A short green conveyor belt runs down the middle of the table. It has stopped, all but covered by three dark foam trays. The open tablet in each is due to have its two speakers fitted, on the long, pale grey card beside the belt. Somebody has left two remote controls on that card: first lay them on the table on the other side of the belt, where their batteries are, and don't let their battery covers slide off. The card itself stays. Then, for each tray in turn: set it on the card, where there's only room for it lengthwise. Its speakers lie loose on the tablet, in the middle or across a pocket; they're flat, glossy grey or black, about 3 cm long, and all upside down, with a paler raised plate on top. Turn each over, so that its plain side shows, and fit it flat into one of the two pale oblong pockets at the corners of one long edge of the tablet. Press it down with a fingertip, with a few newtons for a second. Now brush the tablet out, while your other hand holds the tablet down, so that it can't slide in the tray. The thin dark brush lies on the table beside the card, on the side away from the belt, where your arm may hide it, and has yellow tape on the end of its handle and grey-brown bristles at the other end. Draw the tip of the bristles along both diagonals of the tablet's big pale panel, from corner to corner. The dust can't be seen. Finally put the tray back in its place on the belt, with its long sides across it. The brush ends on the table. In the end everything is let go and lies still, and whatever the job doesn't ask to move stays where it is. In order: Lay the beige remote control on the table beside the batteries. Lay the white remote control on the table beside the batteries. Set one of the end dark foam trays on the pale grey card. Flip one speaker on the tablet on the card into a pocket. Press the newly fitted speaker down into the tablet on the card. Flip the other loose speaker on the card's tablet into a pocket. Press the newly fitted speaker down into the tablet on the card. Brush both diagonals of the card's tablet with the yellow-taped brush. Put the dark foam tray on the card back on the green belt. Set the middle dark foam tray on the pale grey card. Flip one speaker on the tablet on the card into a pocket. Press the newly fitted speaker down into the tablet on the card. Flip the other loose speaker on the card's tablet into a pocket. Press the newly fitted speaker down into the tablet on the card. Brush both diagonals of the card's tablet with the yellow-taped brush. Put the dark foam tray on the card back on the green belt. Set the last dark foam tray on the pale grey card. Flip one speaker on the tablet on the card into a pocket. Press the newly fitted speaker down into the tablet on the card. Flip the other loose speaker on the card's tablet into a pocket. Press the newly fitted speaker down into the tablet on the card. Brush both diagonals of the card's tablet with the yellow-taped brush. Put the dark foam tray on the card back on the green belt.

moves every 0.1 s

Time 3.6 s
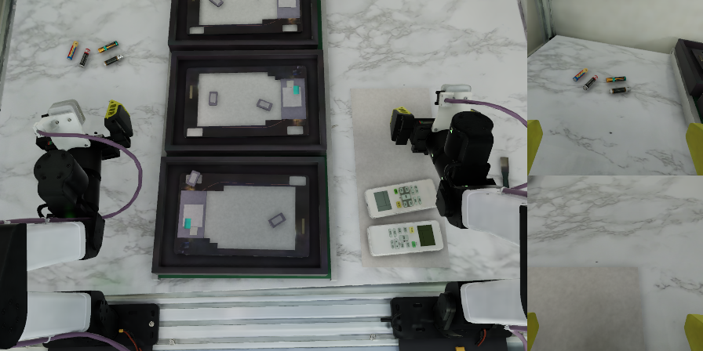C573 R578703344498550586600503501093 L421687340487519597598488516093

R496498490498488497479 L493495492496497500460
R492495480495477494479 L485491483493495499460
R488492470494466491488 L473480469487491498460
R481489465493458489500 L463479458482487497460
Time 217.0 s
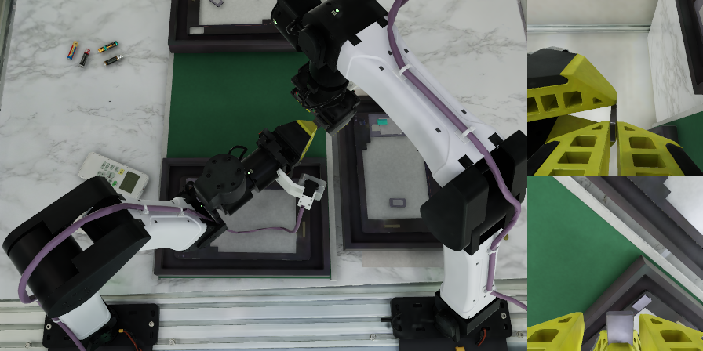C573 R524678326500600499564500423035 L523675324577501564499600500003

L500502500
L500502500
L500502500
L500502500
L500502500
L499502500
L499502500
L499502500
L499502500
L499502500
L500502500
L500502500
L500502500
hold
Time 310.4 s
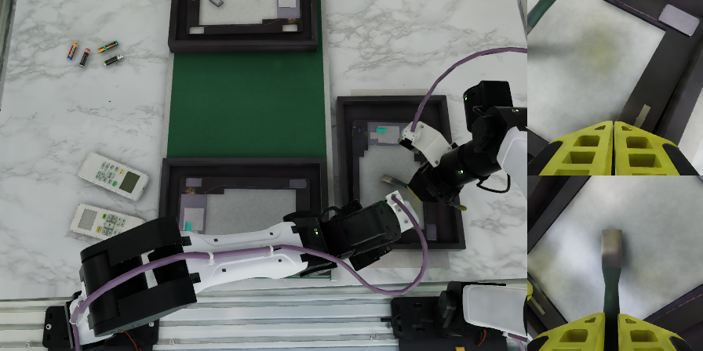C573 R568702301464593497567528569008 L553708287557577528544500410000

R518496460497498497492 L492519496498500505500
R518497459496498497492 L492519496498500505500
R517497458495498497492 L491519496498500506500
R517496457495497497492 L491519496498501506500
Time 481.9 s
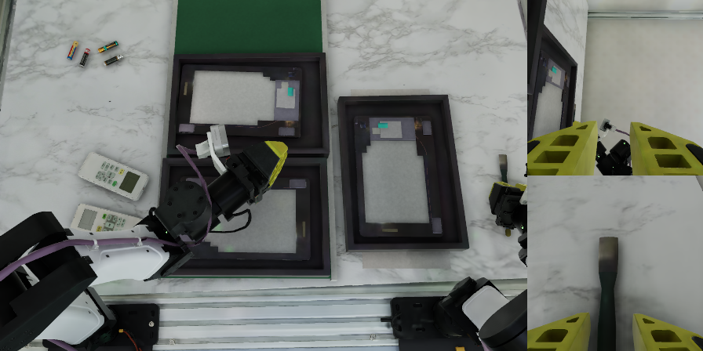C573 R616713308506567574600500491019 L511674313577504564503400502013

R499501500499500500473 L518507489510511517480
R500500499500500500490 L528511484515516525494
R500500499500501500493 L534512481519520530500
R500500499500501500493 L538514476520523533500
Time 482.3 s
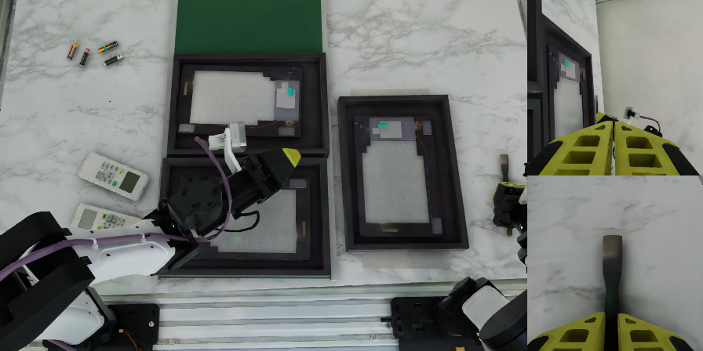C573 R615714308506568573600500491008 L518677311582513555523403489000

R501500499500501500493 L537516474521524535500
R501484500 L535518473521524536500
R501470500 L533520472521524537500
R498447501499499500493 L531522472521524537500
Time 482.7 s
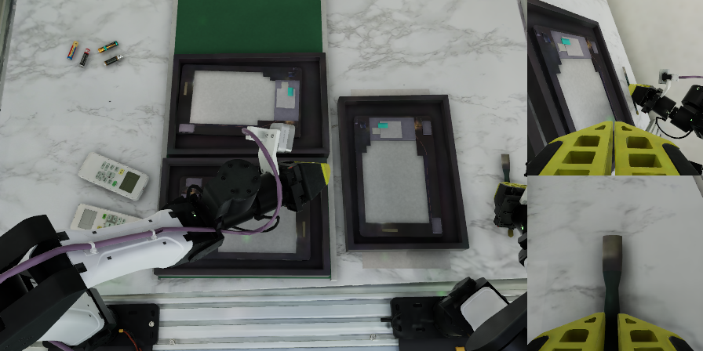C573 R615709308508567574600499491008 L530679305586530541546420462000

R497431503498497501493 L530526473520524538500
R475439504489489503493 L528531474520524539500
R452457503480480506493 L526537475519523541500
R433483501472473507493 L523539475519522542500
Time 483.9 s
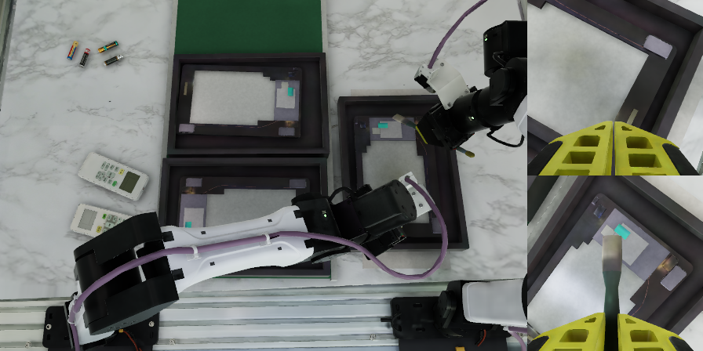C573 R567686325467593514575517564008 L556697290557578526545497411000

R465514486477478499493 L491516500502501507500
R483520481483486499493 L492513499502500506500
R493519483488491499493 L492513498501500506500
R499510486493495499493 L492513498501500506500
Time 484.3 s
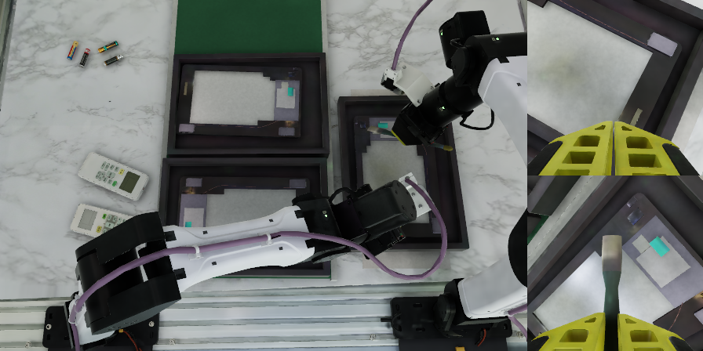C573 R560691324466594498567525570008 L555697290556578527544499410000

R500506486494496499493 L493513498500500506500
R500505488494496499493 L493512497500501505500
R500504489495496500493 L494511497500501505500
R499504489495496500493 L495507497500500503500
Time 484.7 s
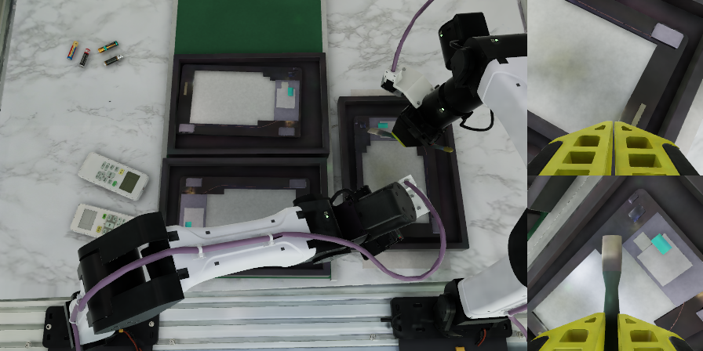C573 R561692323467594498567525570008 L554699290554580527544501410000

R499504489494496500493 L496505498
R499504489494497500493 L497503499
R500503489495498500493 L498502500
R500500492496499500493
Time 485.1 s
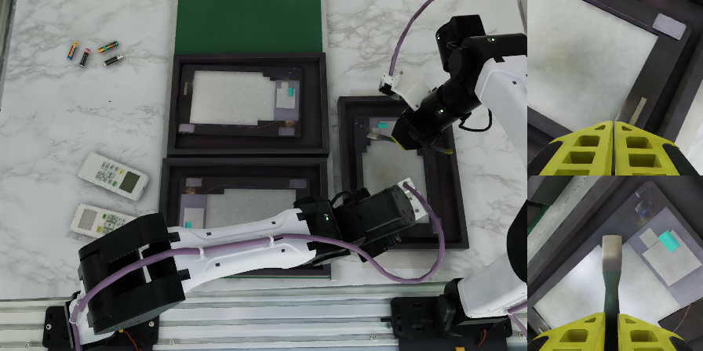C573 R561693322467594494565527571008 L553700289553581527544501410000

R500499494
R500498496
R499499498
R499499500
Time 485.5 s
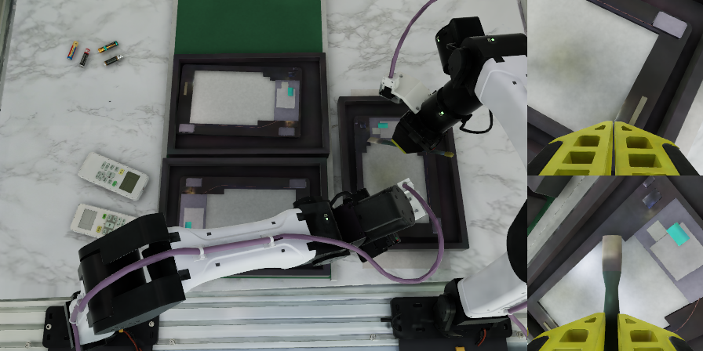C573 R561693320467594492564529571008 L553701289553581527544501410000

hold
hold
R500499502
hold
R500499502
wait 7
R500505501 L501504500
R500510501 L501509499
R500510501 L501509499
R500514501 L502509499
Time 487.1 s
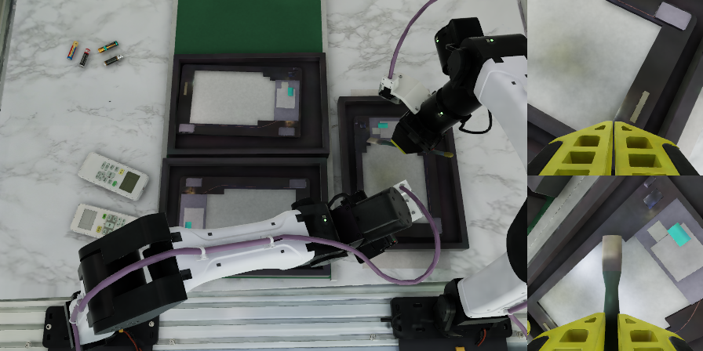C573 R561694320467594491564529571008 L552703289552581527544502410000

R500516501 L504510499
R500517502 L504511498
R500515502 L504510498
R500515503 L503510498
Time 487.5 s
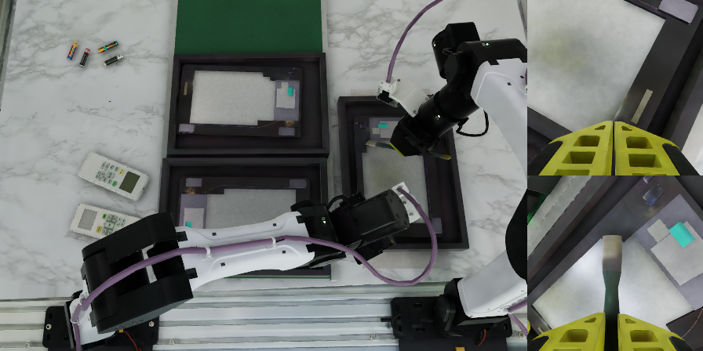C573 R561697320467594491564529571008 L552705289552581527544501410000

R500515502 L504509497
R500515502 L504510497
R500513502 L504508497
R500510502 L504506497
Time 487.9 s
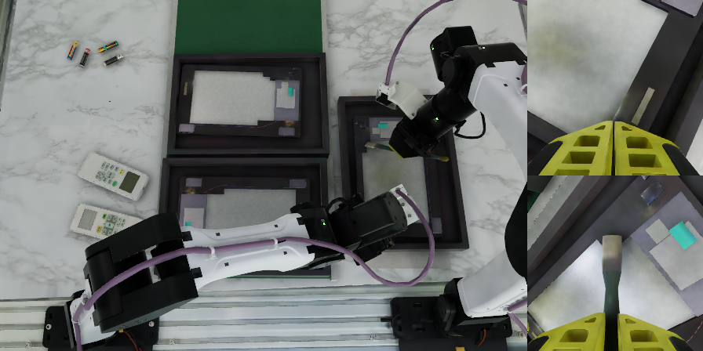C573 R561699320467594491564529571008 L552707289552581527544501410000

R500508502 L504503498
R500508501 L504503498
R500507500 L503503497
R500507500 L503503497
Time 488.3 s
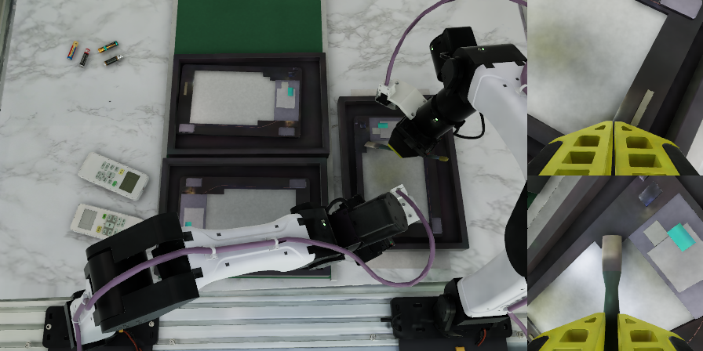C573 R561699320467594491564529571008 L553707289553581527544501410000

R500506500 L502503498
R500503501 L501502499
R500503501
R500502501
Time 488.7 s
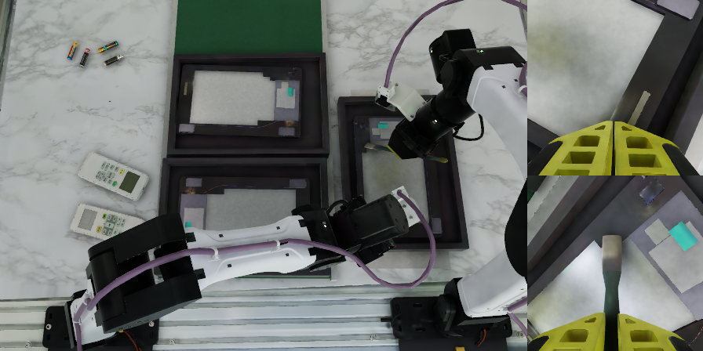C573 R561700320467594491564529571008 L553708288553580527544501410000

R500502501
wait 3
L500502500
L500504500
L500505500
L500506500
L499507500
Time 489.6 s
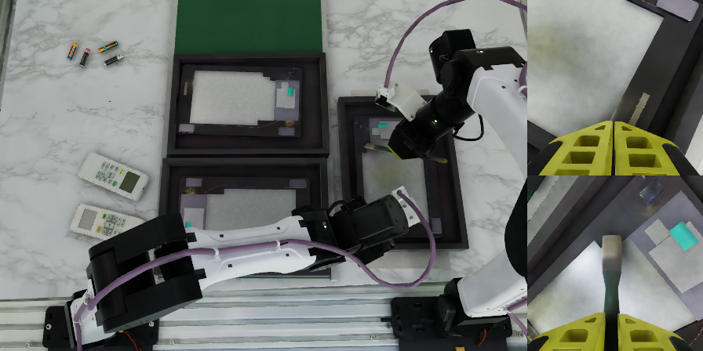C573 R561700320467594491564529571008 L553708288554580528544501410000

L499508499
L498509499
L498509499
L498509499
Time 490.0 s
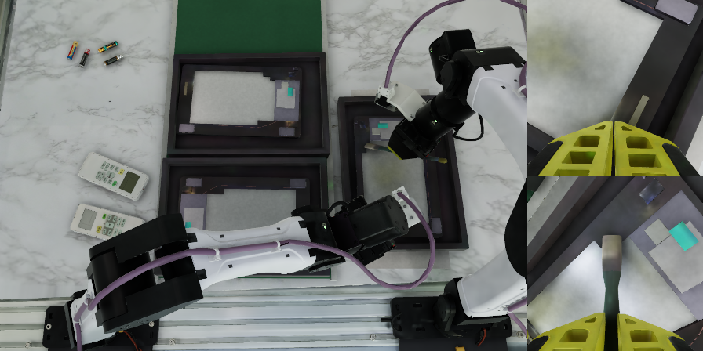C573 R561700320467594491564529571008 L554708288554579528544501410000

L497510499
L497511499
L497512499
L497513499499501503500
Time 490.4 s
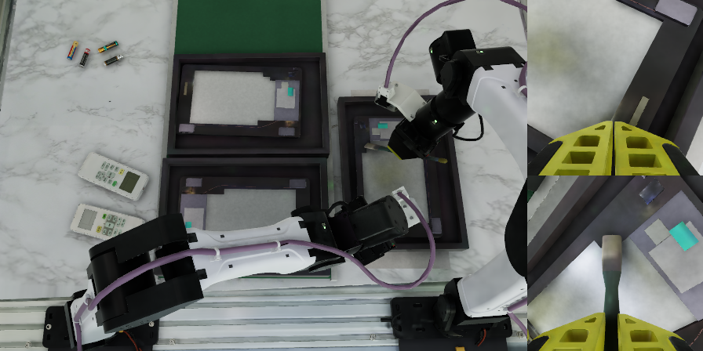C573 R561700320467594491564529571008 L554708289555579528544501410000

L497514499499501503500
L496514499499501503500
L496515499499501503500
L496516499499501503500
L496515499498501503500
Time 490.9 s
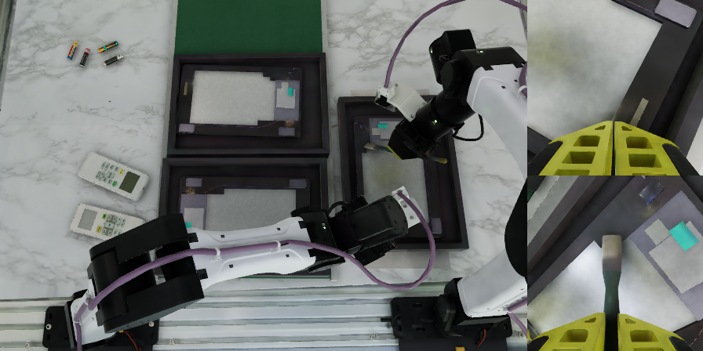C573 R561700320467594491564529571008 L554708289555578528544501410000

L495516498498501504500
L495517498498501504500
L495517498498501504500
L495517498498501504500
L495517498498501504500
L495518498498501504500
L495518498498501504500
L495518498498501504500
L495519498498501504500
L494519498498501504500
L494519498498501504500
L494520498498501504500
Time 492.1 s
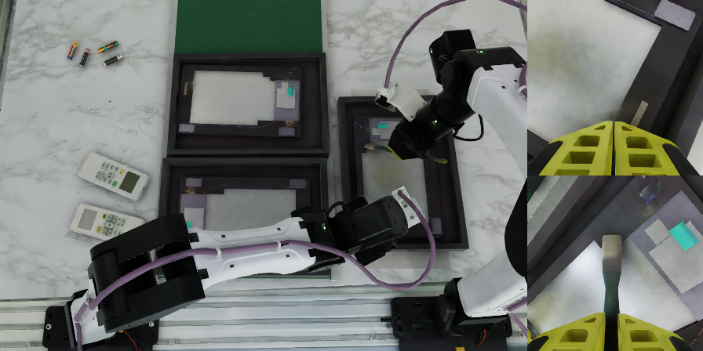C573 R561700320467594491564529571008 L555708289556578529544501410000

L494520498498501505500
L493519498498501505500
L493519498498501505500
L493519498498501505500
L493519498498501505500
L493519498498501505500
L493519498498501505500
L493518498498501505500
L493519498498501505500
L493519498498501505500
R505501493 L493519498498501505500
R510502485 L493519498498501505500
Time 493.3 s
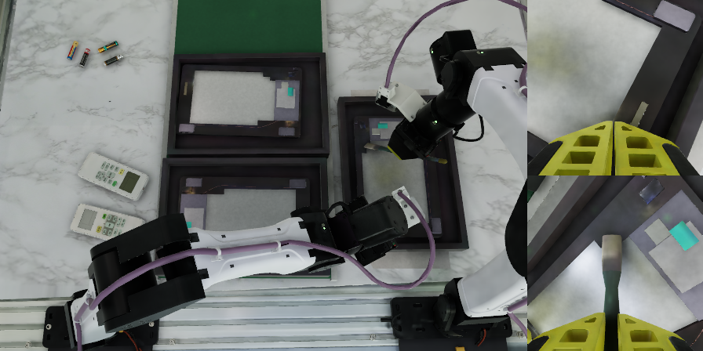C573 R561701320466594492564529571008 L555708289556578529544501410000

R514501477 L493518498498501505500
R518499470 L493518498498501505500
R521497463497498497493 L493518498498501505500
R523496459496498496493 L493518498498501505500
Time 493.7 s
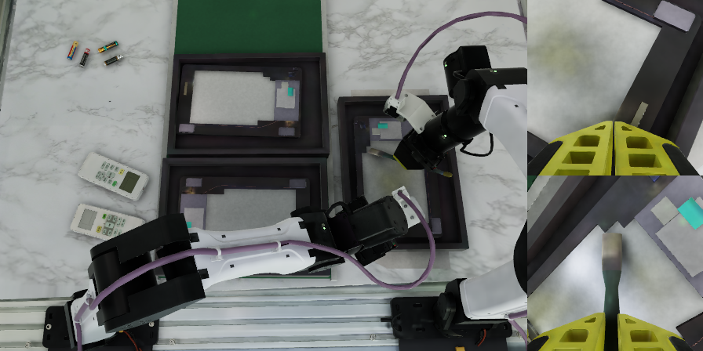C573 R563702315462593496565529571008 L555708289556578529544501410000

R523495458496497495493 L493518498498501505500
R522494458496497495493 L493517498498501505500
R522493458496497495493 L493517498498501505500
R522494458496497496493 L493516498498501505500
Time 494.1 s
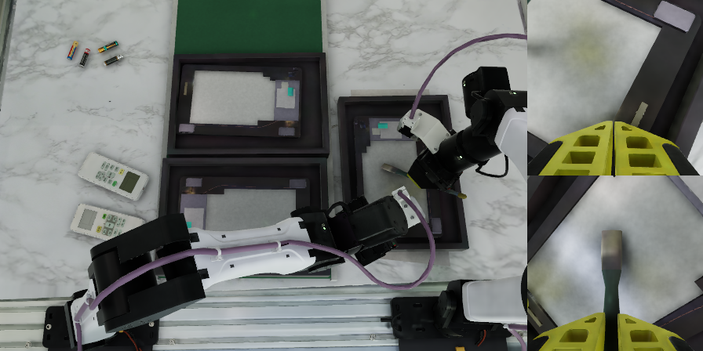C573 R569702307464593496565528570008 L555708289556578529544501410000

R521494458496497497493 L493516498498501505500
R519496458497496497493 L493516498498501505500
R518495458496496497493 L493515498498501505500
R518495457496496497493 L493515498498501505500
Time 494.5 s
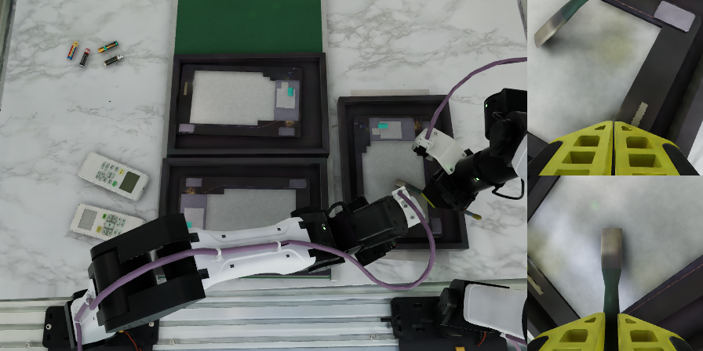C573 R574703299465594497566527570008 L555708289556578529544501410000

R518494457496496498492 L493514498498501505500
R517494456496495498492 L493514498498501505500
R516494456495495498492 L493514498498501505500
R514494457495495498492 L493513498498501505500
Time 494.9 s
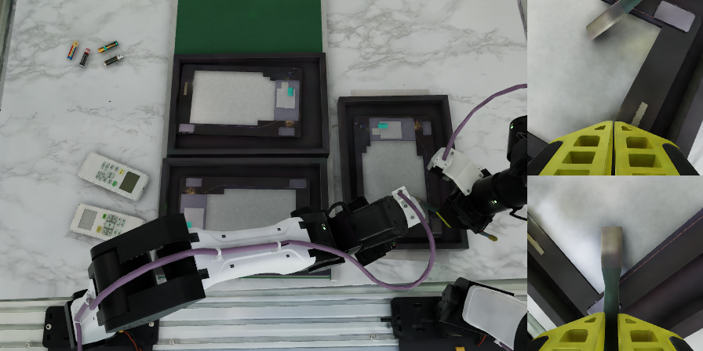C573 R580703290466594498567526569008 L555708289556578529544501410000

R509495465495495498492 L493513498498501505500
R507497467495494499492 L493512498498501505500
R506497468495494499492 L493511498498501505500
R507496467495496499492 L493511498498501505500
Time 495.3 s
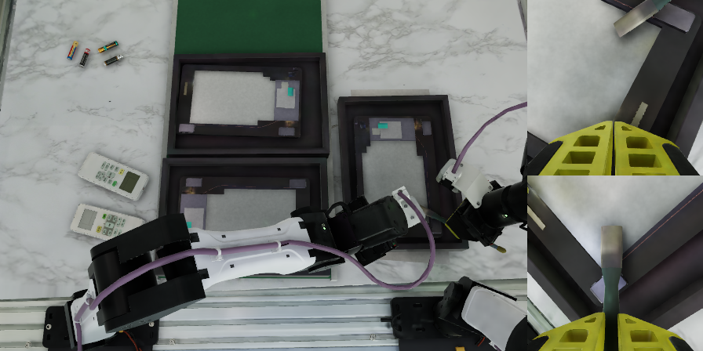C573 R583704286465594499566525570008 L555708289556578529544501410000

R505496467494496499492 L493511498498501505500
R504496469493495498492 L493511498498501505500
R503496471493495499492 L493510498498501505500
R503497470493495498492 L493510498498501505500
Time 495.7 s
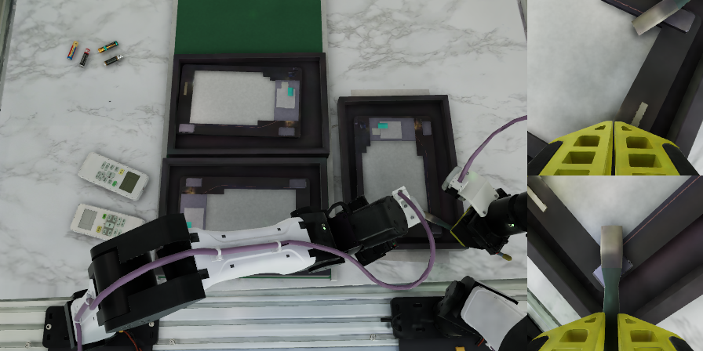C573 R585704283465594500566524571008 L555708289556578529544501410000

R504497469493496498492 L493510498498501505500
R503496469492496498492 L493510497498501505500
R502496471491496498492 L493509498498501505500
R501496473491496498492 L493509498498501505500
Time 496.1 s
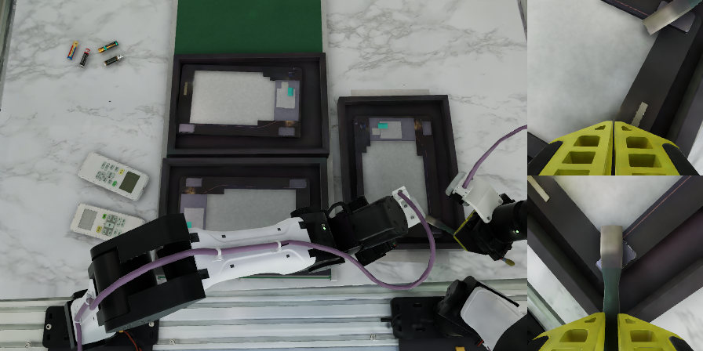C573 R585704282464593501565524572008 L555708289556578529544501410000

R501497474491496497492 L493509498498501505500
R500497475491497497492 L493508498498501505500
R500500500500500500492 L493509498498501505500
L493508498498501505500
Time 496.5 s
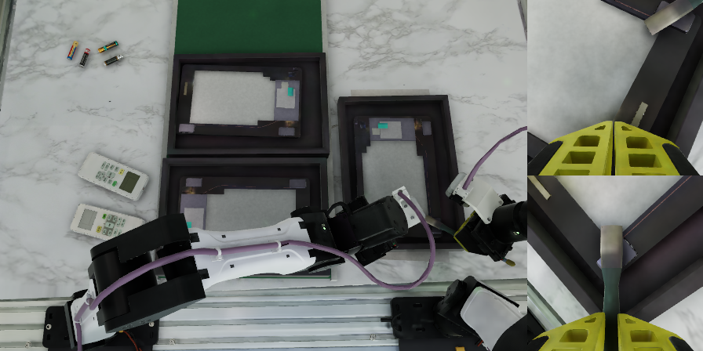C573 R586704281464593502565524572008 L555708289556577529544501410000

L493508498498501505500
L493507498498501505500
L493507498498501505500
L493507498498501505500
L493507498498501505500
L493507498498501505500
L493507498498501505500
L493508498498501505500
L493508498498501505500
L493507498498501505500
R500487501499501500492 L493498498498501505500
R499474503499503500492 L493489498498501505500
R494468515497515500492 L494474503498501505500
R488466525495526501492 L495460507498500505500
R480473531492536502492 L496460533498499504500
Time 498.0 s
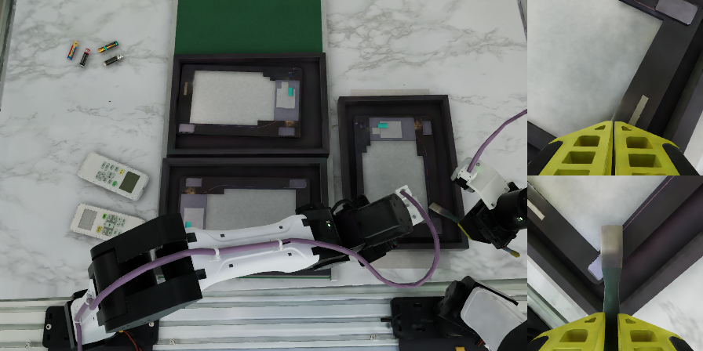C573 R586698287468595503574522564008 L554706289552581527544502410000

R478479535490543504492 L499463557499498501500
R478483539490547505492 L496473579499497501500
R480484545492549504492 L492488585499497503500
R481484550495550503492 L492496578498499505500
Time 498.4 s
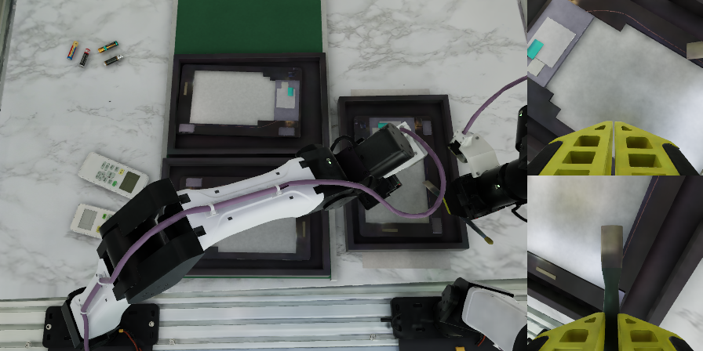C573 R579695295470595502592529528008 L554700315549581532553502415000

R481483553496550502492 L495494571498501504500
R483487552496549502492 L497492562498502503500
R484490551497548501492 L496494555498503502500
R490497539499537501492 L494501533498504502500
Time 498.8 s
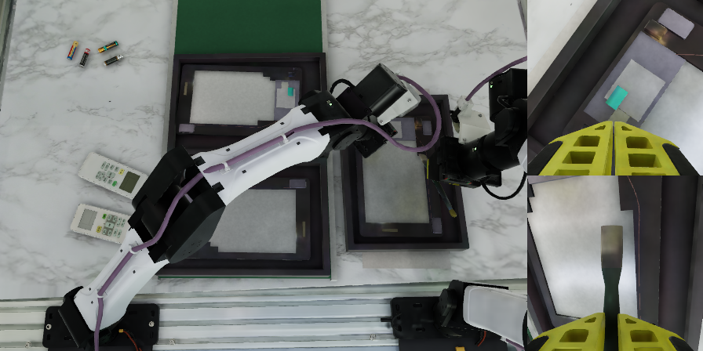C573 R574695307472596506595528486008 L554702337546582534556503417000

R494502530502526501492 L494507514498504502500
R498499521504516501492 L495503500498504501500
R497497516504509501492 L498495499499504500500
R496496512504504501492 L499493499499504499500
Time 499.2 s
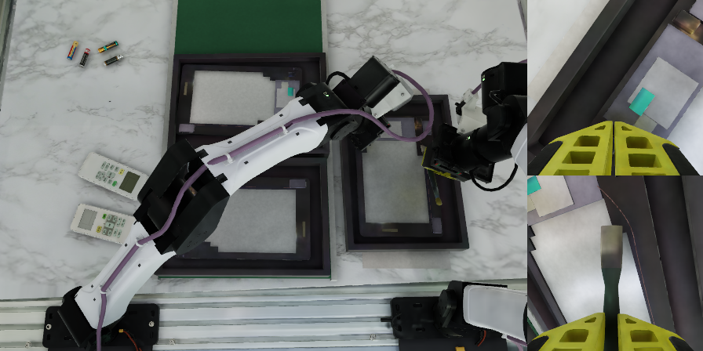C573 R574696310473596509591528470008 L552706339545583532555503417000

R496496509503502501492 L499492499499504499500
R496496509504501501492 L499492499499503499500
R496496508504501501492 L499492499499503499500
R496496508504501501492 L499492499
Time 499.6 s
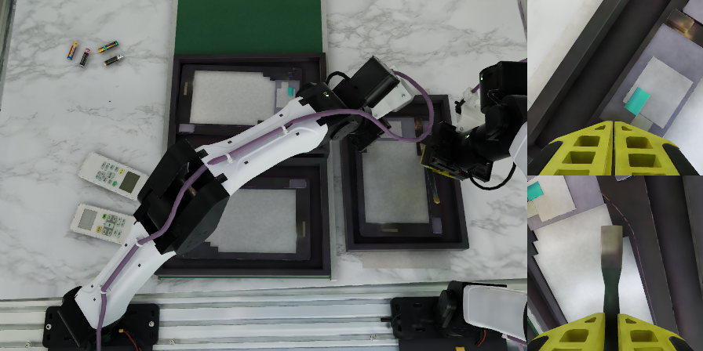C573 R573696311474596510591528469008 L553706339546583531554502416000

R498496506 L499492499
R499497504 L499492501
R499497502 L499491502
R499497501 L500491503
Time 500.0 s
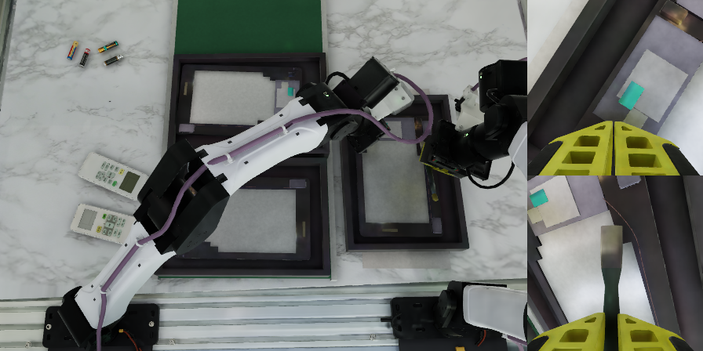C573 R573696313474596512590529469008 L553706337545584529552501414000

R499497501 L500490504
R500497500 L501490504
R500497500 L501490504
R500497500 L502491503
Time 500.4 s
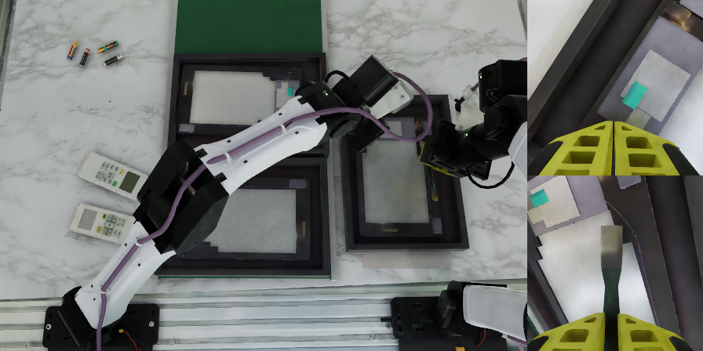C573 R573696313474596512590529469008 L552706338545584529552501415000

R499497500 L502492502
R500497500 L502493501
R500498500 L501494501
L501496500
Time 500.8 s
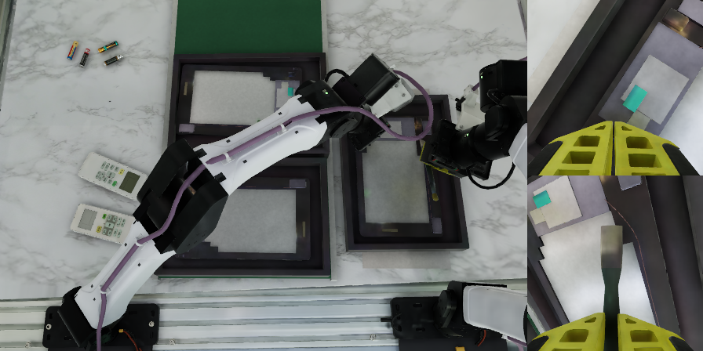C573 R573695313474596513590529469008 L553705338546584529552501415000

L500497500
L500497500
L500497500
L500497500
L500497500
L500498500
hold
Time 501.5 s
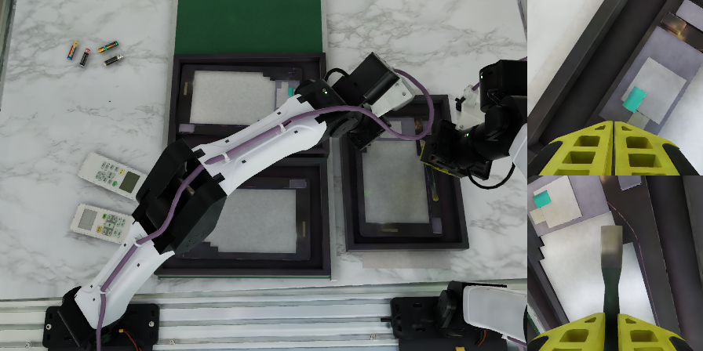C573 R573695313474596513590529469008 L553704338547583530552501415000

hold
L500502500
L500502500
R500505501 L500507500
R500510501 L500511501
R499513500 L500514501
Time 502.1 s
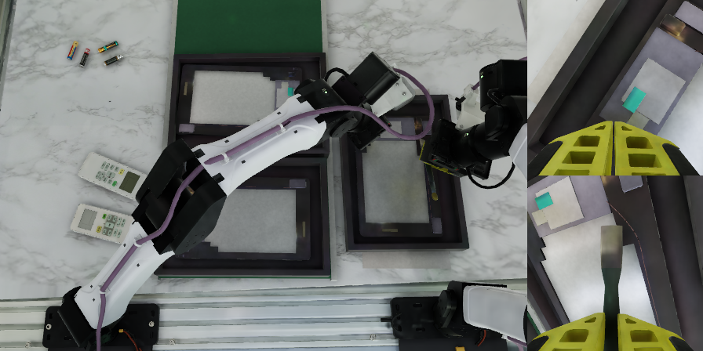C573 R573695313473595514590530469008 L553704338547583530552501415000

R499515499 L500515501
R499517498 L499517501
R499517499 L499518502
R499518499 L499520502
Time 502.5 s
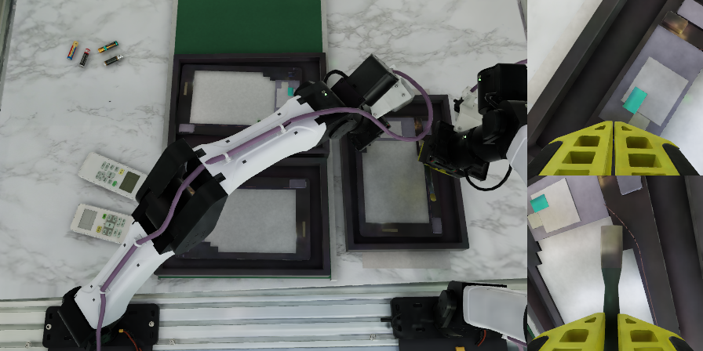C573 R573697314474595515590530470008 L553705338547583530552501415000

R499519498 L499521503
R499518497497500500492 L499520502
R499515497496499500492 L499519502
R499514497496500500492 L498519502
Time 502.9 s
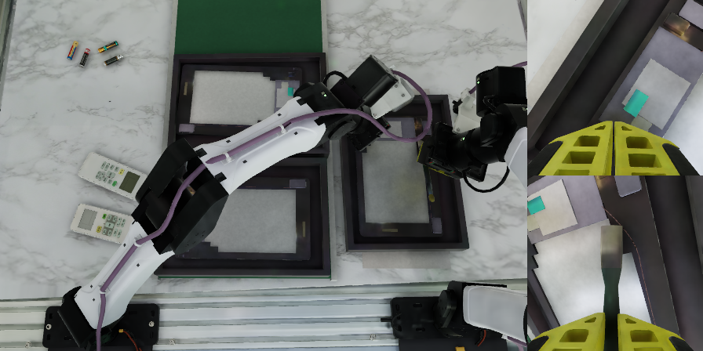C573 R573699314474595516590530470008 L553705339548582531552501415000

R499513497496500500492 L498519501
R499512497496500500492 L498519501
R499513496496499500492 L498520501
R499511496497500500492 L498519500
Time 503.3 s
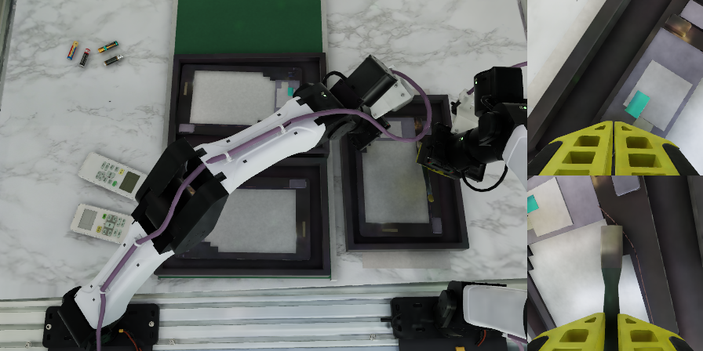C573 R573701314474595514590530469008 L553706339548582531552501415000

R499507497 L498518500
R499504498 L498516499
R499504498 L499514499
R499503498 L499511499
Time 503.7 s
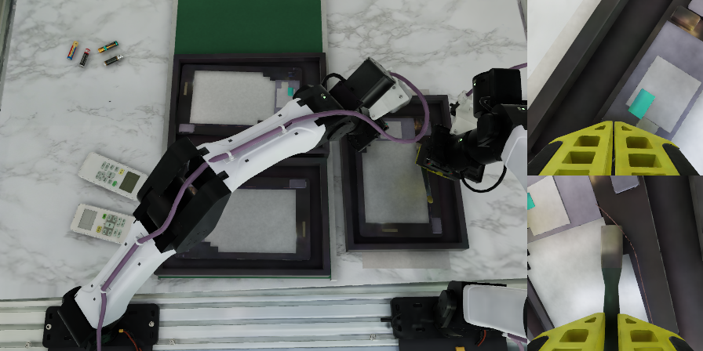C573 R573701314473595514590530469008 L553708339547583531553501415000

R499503498 L499507499
R499503498 L499507499
R499503498 L499507499
R500503498 L499507499
R500503498 L499506499
R499503498 L499506499
R499503498 L499507499
R500503498 L499507499
R499503498 L499508499
R499503498 L499508499
R500503498 L499509499
R500502498 L499510499
R499502498 L499510499
R499502498 L499510499
R500502498 L498510499
R500502498 L498511498
R500502498 L498512498
R500502498 L498512498
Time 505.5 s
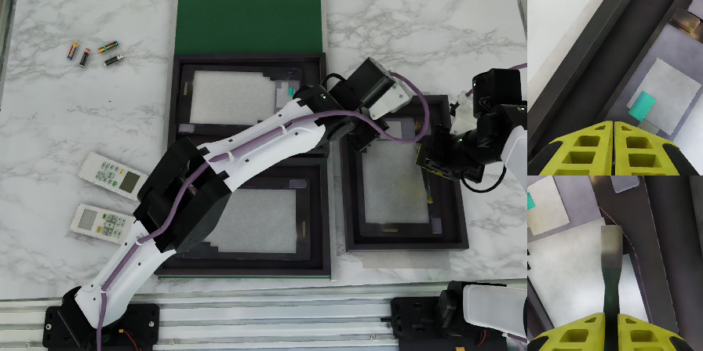C573 R573701314473595514590530469008 L553708340548582531552501415000

R500502498 L498513498
R499502498 L497514497
R499502498 L497514497
R500502498 L497514497
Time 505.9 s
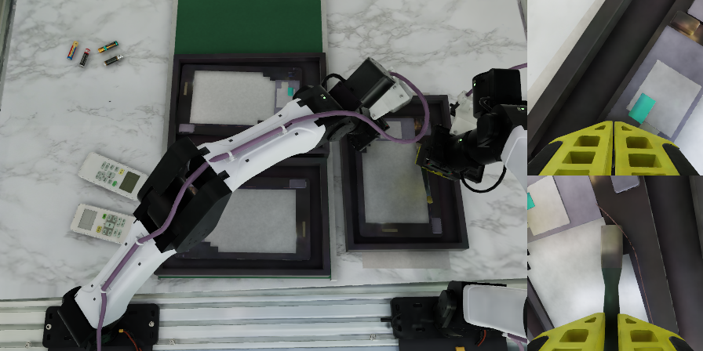C573 R573701314473595514590530469008 L554708340548582531552502415000

R500502498 L496514497498500503500
R500502498 L496514497498500503500
R500502498 L496514497498500503500
R494503490 L496514497498500503500
R489503483 L496515497498500503500
R484502475 L496515497498500503500
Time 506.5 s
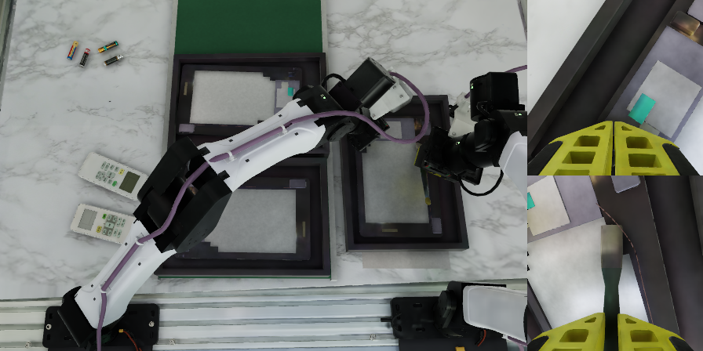C573 R572702313475595517591529470008 L554708340549582531552502415000

R480500469497499501492 L496515497498500503500
R479498464495500502492 L496515497498500503500
R481496464496502502492 L496515497498500503500
R483497464496503502492 L496514497498500503500
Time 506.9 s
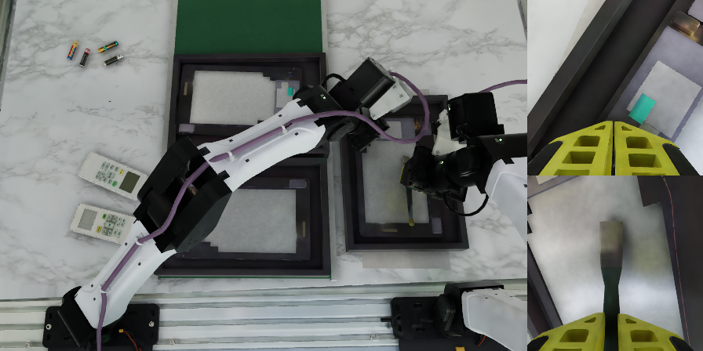C573 R565703305474595516592530473008 L554708340549582531552502415000

R484498465496503501492 L496514497498500503500
R485499466496504501492 L496514497498500503500
R486500467496504500492 L496513497498500503500
R488501467497505500492 L496513497498500503500
